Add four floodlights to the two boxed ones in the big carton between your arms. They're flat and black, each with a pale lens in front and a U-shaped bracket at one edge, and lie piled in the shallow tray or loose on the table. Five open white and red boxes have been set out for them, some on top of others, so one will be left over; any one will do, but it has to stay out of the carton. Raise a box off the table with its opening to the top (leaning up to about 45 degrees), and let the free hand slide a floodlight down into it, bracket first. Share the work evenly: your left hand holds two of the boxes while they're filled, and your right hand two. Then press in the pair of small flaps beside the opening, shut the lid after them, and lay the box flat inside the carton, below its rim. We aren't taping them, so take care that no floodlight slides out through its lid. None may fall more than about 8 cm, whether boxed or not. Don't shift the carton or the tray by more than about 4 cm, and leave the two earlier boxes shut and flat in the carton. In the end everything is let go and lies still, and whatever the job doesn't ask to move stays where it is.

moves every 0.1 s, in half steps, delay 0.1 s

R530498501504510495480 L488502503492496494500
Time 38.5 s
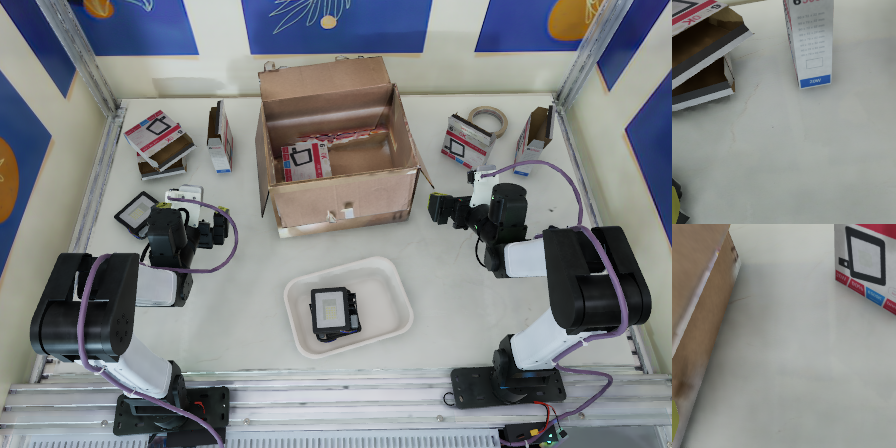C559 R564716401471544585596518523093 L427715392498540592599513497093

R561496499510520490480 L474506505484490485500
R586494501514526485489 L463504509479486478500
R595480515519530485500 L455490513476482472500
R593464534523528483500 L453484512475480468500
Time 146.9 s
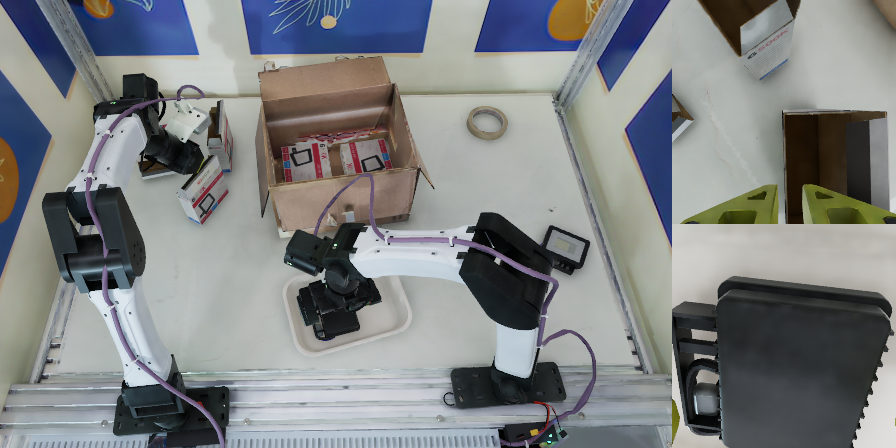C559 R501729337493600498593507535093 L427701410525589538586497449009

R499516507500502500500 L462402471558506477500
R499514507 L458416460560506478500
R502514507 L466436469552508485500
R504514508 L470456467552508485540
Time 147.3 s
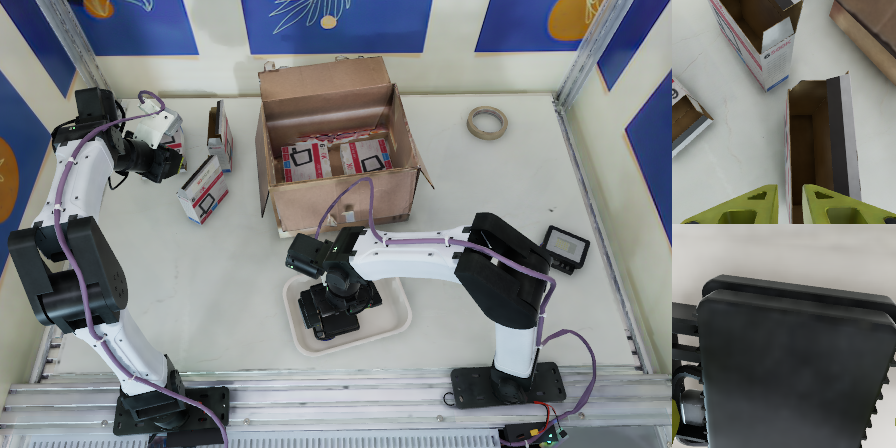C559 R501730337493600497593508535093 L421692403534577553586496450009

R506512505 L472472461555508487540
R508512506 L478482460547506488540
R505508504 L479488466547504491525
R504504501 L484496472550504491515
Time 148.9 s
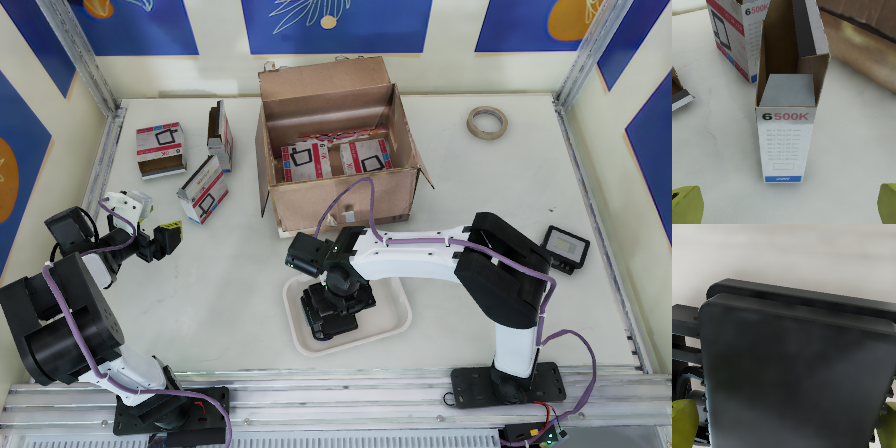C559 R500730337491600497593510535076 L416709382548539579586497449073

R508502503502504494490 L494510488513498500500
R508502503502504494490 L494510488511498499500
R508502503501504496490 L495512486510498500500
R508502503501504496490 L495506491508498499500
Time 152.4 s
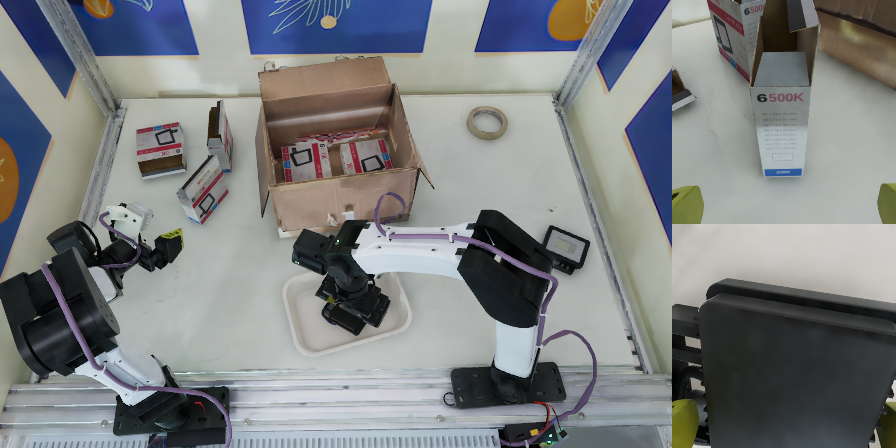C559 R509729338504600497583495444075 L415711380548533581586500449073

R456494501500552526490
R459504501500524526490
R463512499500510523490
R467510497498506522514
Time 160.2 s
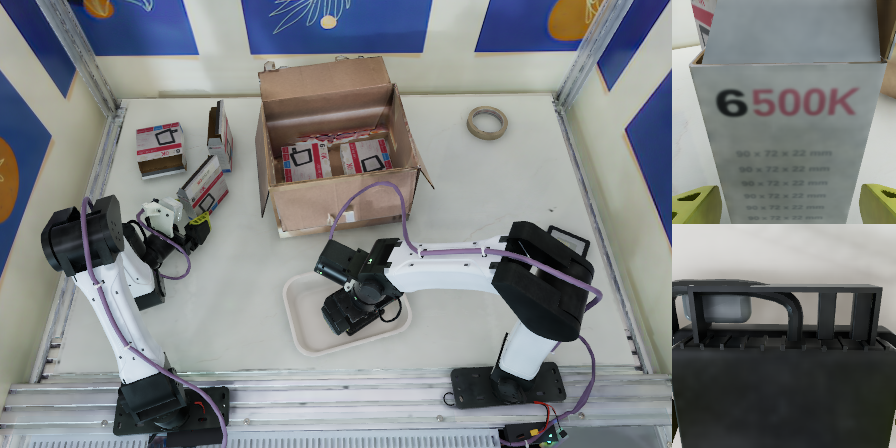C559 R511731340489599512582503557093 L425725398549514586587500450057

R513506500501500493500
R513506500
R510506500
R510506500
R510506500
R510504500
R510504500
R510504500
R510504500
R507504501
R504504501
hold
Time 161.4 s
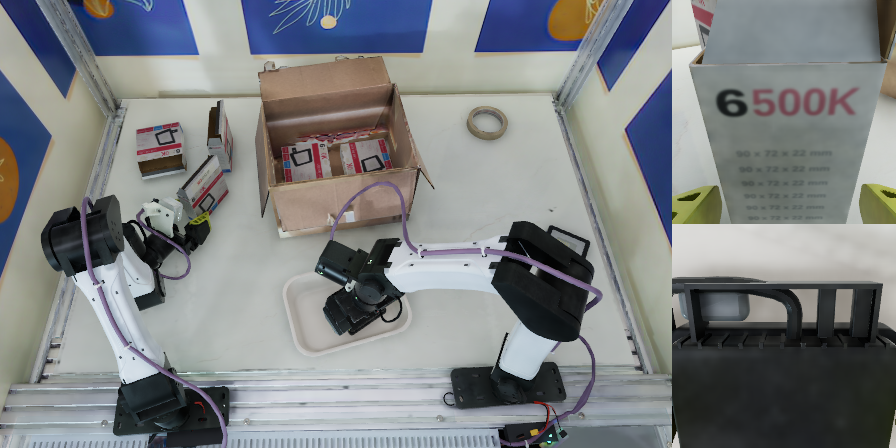C559 R512731340490599512582501557093 L425725398549514586587500450057

hold
hold
R508504473503502500500 L500500500500500500472
R516504449 L500500500500500500472
R517502455 L500500500500500500486
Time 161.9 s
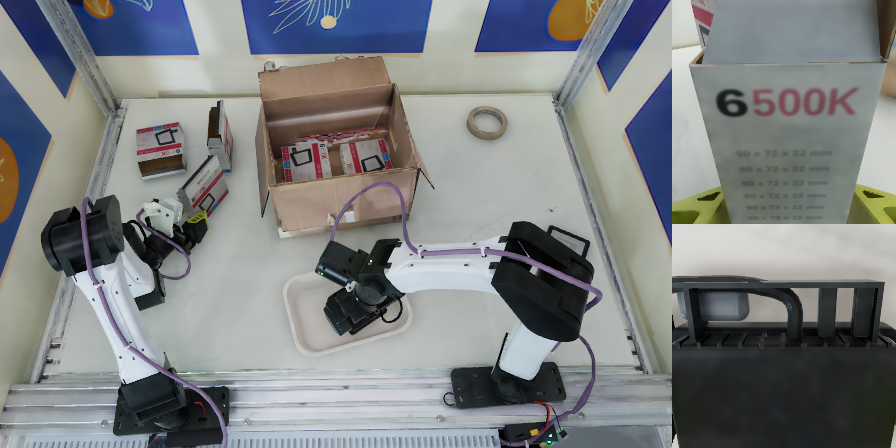C559 R514732339492599513582499557093 L425725398549514586587500450040

R504490475502504504500 L500500500500500500492
R500500500500500500500 L500500500500500500492
R500500500 L500500500500500500492
hold
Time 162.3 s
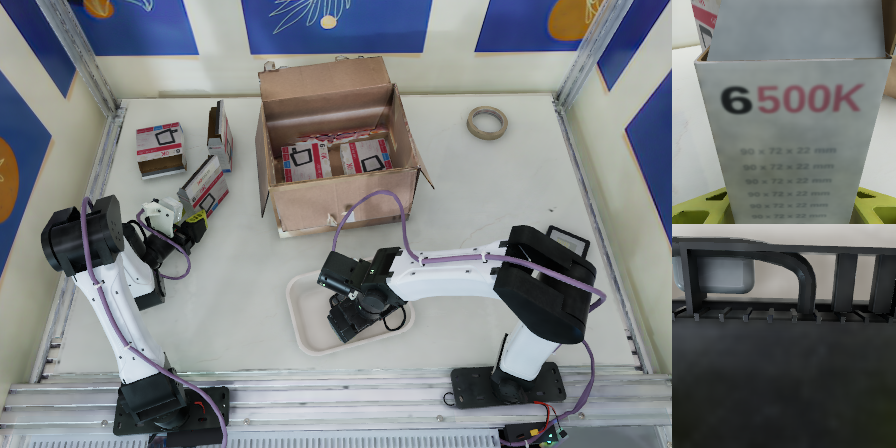C559 R515733337493599514582498557093 L425725398549514586587500450037

hold
R503498490494502501500
R508496483493502499500
R510496477490504500500
R512494474488504499500
R506494472489504504500
R502494468489504511500
R505494474491502508500
R505494484496500505500
R501494486
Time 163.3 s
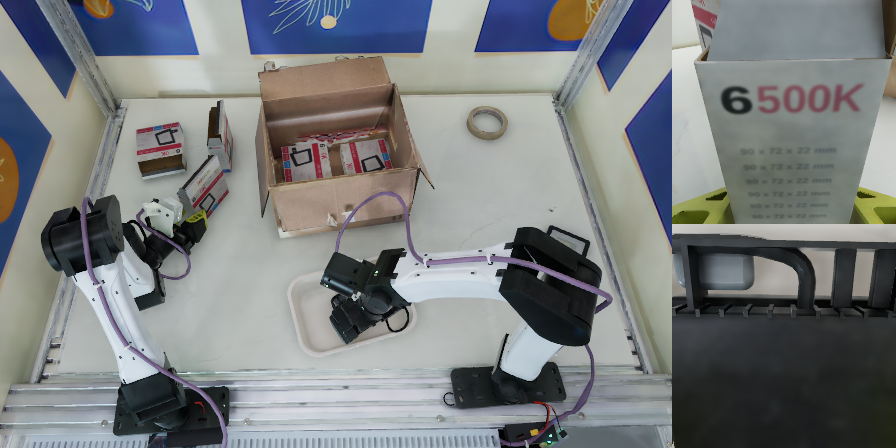C559 R516733337492599514582499557093 L425725398549514586587500450037

R499494484495498504500
R499494484495500504500
R499494484495500504500
R499494484495500504500
R499494484495500504500
R501496486495500504500
R500496487
R499496492
R498496493
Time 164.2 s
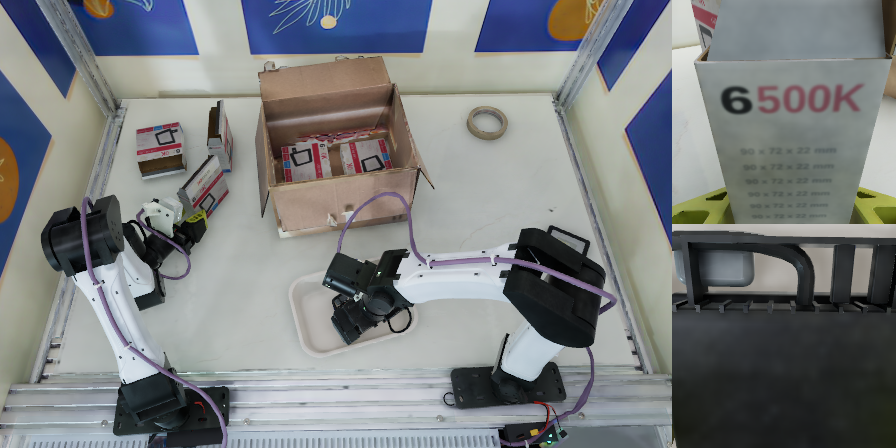C559 R516733336492599514583499557093 L425725398549514586587500450037

R496498495
R495498496
R494498498
R495498496
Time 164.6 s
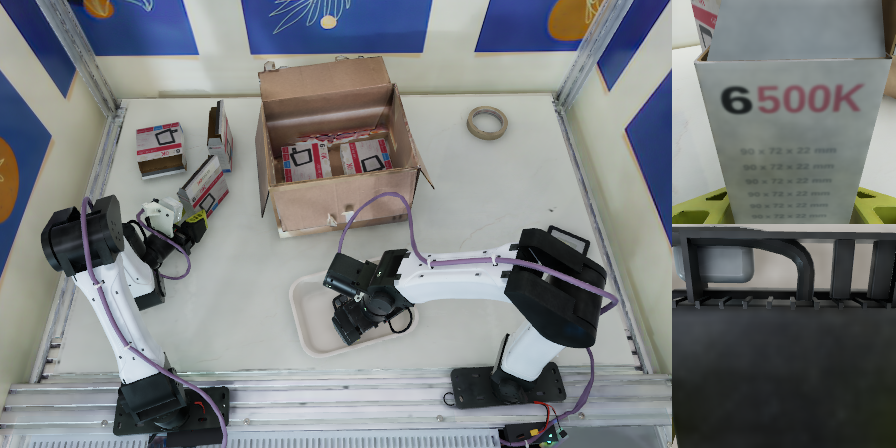C559 R517733336492599513583500556093 L425725398549514586587500450037

R494498498
R494498498
R494498501
R494498501
R494498501
R494498501
R494498501
R494498501500498503479
R494498501499498502479
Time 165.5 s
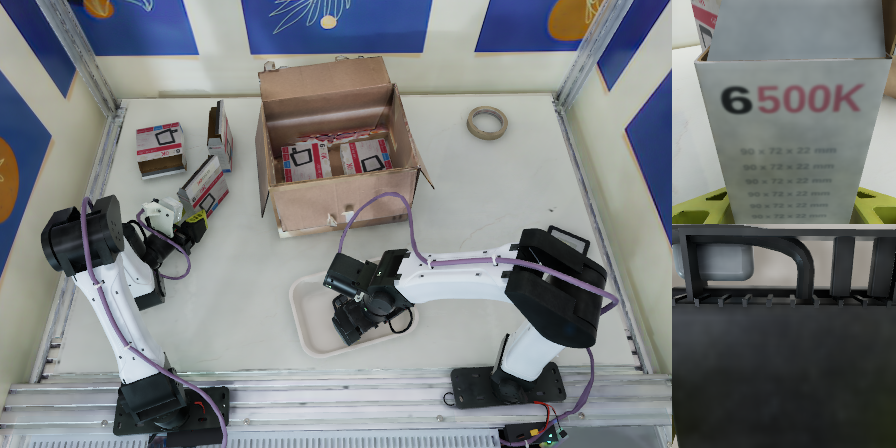C559 R517733335492599512583500556091 L425725398549514586587500450037

R494498501502498501483
R494498501502498501483
R494500501502498501483
R496498502
R496498502
R500476500501498498490 L501496498
R506454499499498494490 L501492496
R512426501506492489490 L503486492496500499490
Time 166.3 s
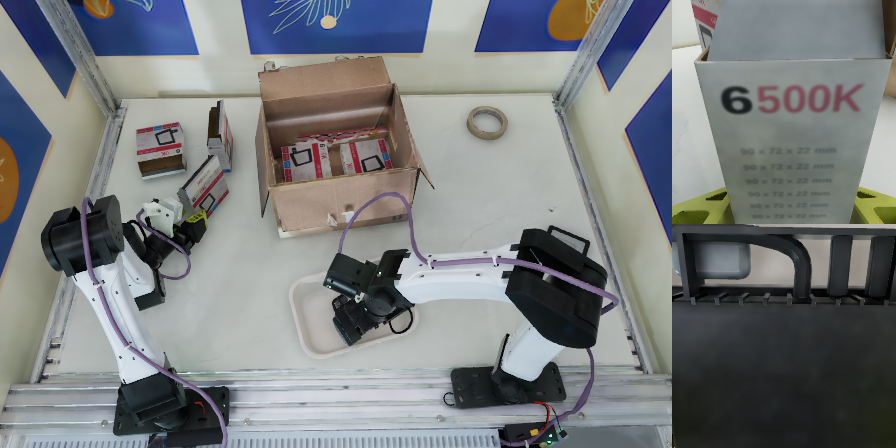C559 R517732335493599511583500556090 L425725398549514586587500450037

R514404511515486484490 L506480489491502498490
R519400518520482480490 L507476485490502497490
R522412527530476475490 L496464466489508504490
R526428538538472471490 L485456451490514513490
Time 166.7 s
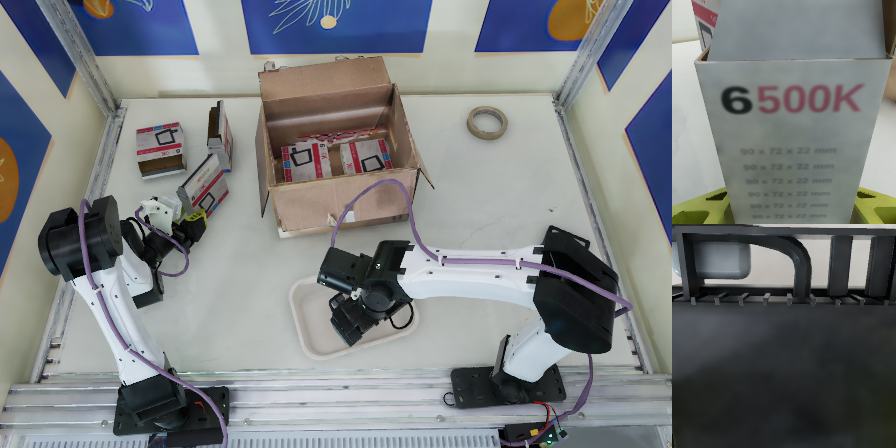C559 R516720332495599511577497563090 L425724397549517585587497450037

R527444541543468465490 L482456432495522519490
R526450545544466463490 L479468420497524520490
R522450550544466463490 L494490407493528515490
R522452553545466462490 L510500402491530511490
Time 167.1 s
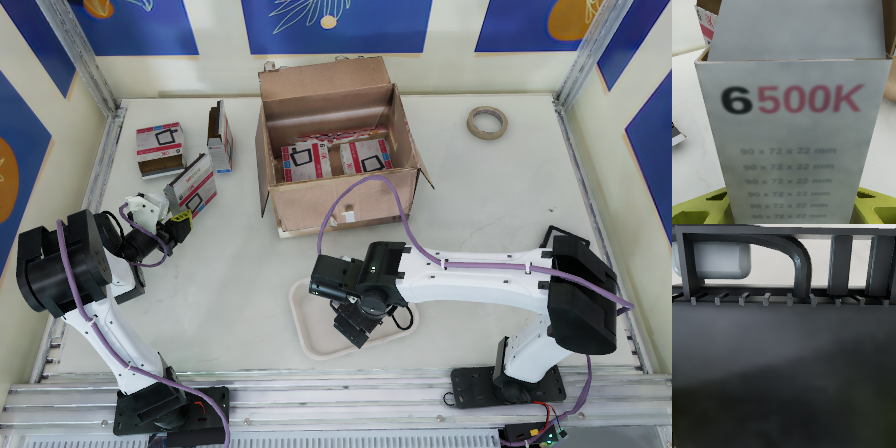C559 R518712333504597524563479575090 L420716391551523583584505446037

R523452558546466460490 L520486409496530512490
R525452560548466458490 L523470419501530511490
R527444566549466460490 L533464422501530511490
R526436571549468460490 L539462424501528508490
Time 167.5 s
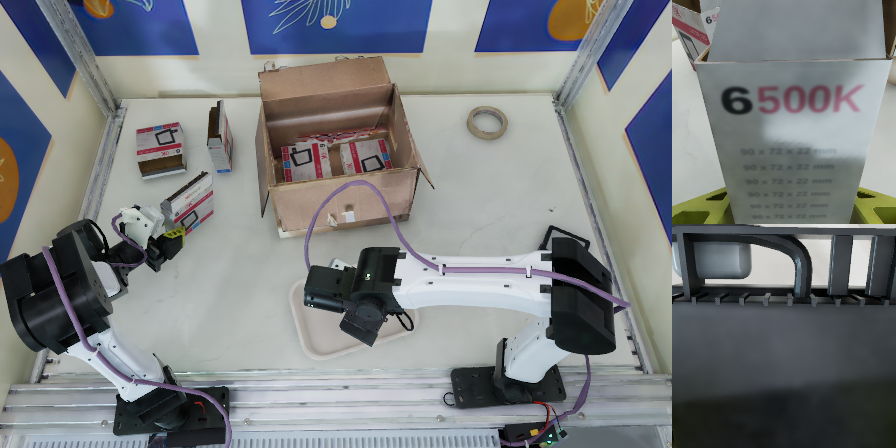C559 R520707336511592539544461580090 L420714381557530576578510438037

R530422579551468461490 L555464426497532510490
R532410583551470461490 L569464427494534511490
R535402585552470459490 L577462423491536511490
R538392588551472461490 L583462420490536510490
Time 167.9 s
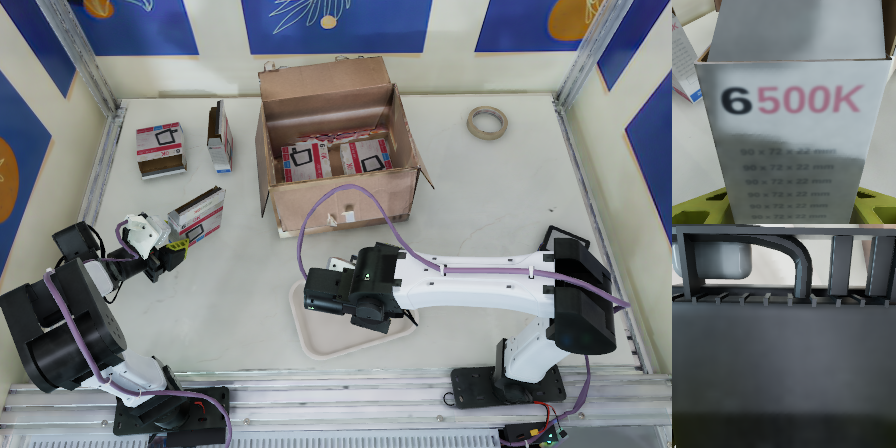C559 R523701342517582554523444579090 L426710372563537568568515428037

R532406573543480470490 L562470434491528505490
R528400568542482472490 L559470434489528507490
R525396562541480471490 L563468432488530506490
R522400560539480472490 L562462437489530507490
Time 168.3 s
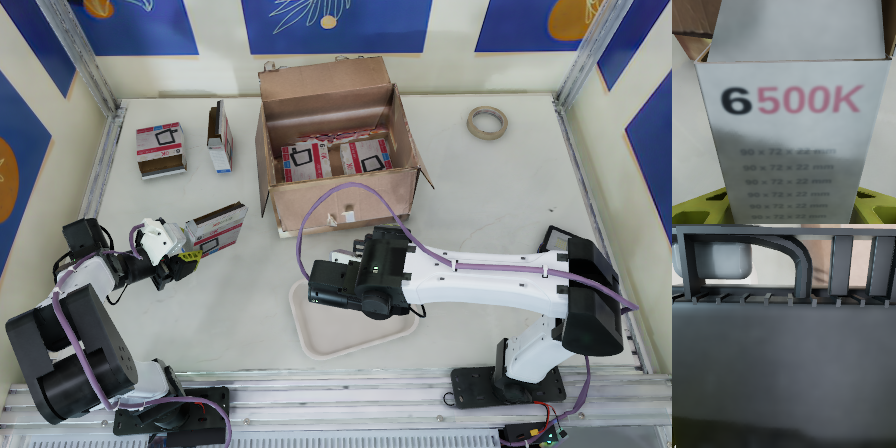C559 R526691349519572566501432574090 L436706363571545554554515417037

R518386555541478473490 L566454435491532508490
R518376549543474470490 L567454433489536507490
R514386544541478476490 L557458440491530505490
R515380539542478475490 L554462443488532503490
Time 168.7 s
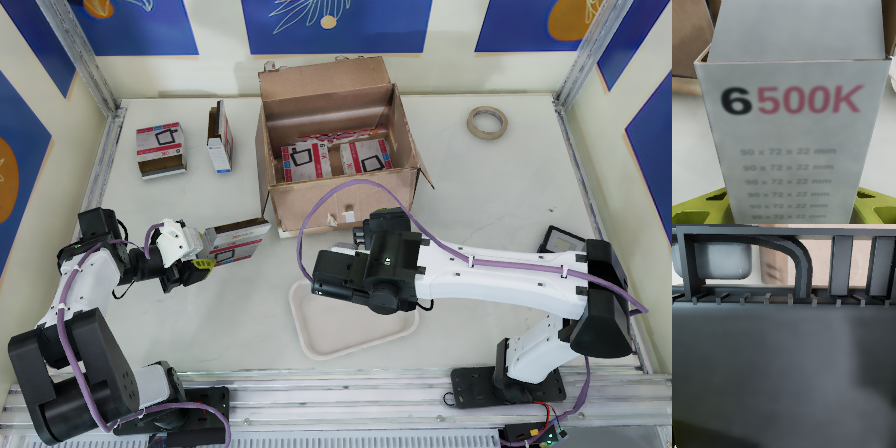C559 R526681352517565574486427567090 L444702357575551542540516410037

R514376534544478473490 L555464446485532503490
R511380529542480475490 L551466454486530502490
R515386527540484481490 L556462460486534502490
R519392525539490482490 L564460463482538504490
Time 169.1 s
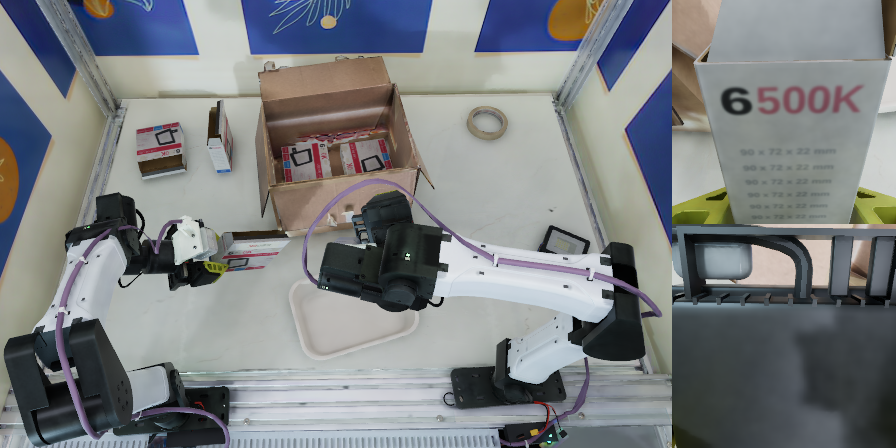C559 R527670354512557582470424557090 L452697353578556527523514404037

R520394526538492484490 L578456475479542504490
R519392525539492485490 L582456483478540503490
R518410522535496487490 L555468482479524501490
R520414520536498490490 L555474485479520501490
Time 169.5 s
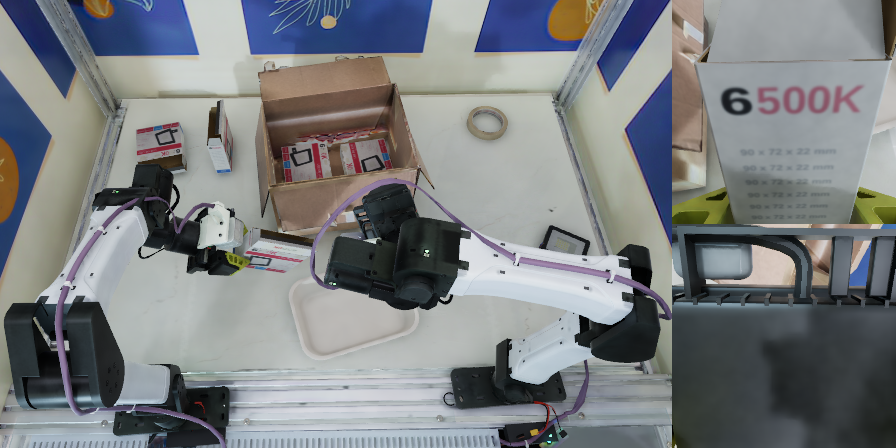C559 R527662354509550586460423549090 L464692353579561505499510401037

R521414519535500491490 L563474488480522502490
R522414517535500491490 L573472494482524501490
R525410517535500494490 L579474496482524501490
R525410517535500494490 L576476493480520502490
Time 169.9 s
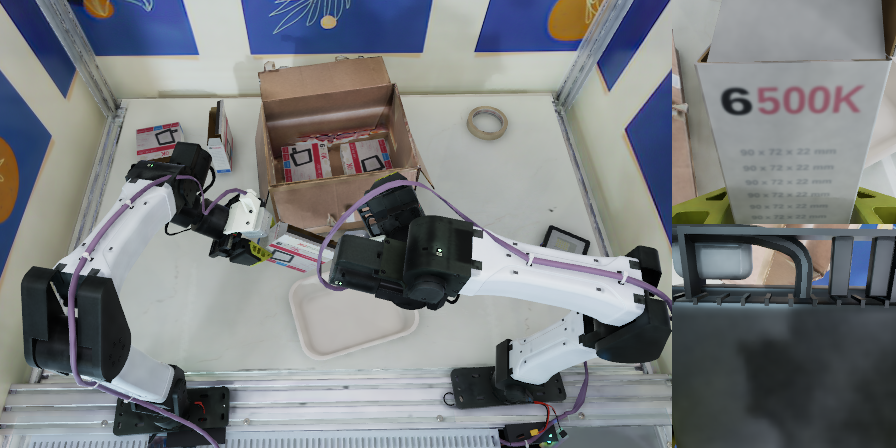C559 R528656354507546589454423544090 L475690354577563491484507402037

R523412516535502494490 L576476493482518504490
R521420516534504496490 L557478489483512502490
R515442514532504497490 L544474486484506501490
R510460513531506496490 L532472485484502501490
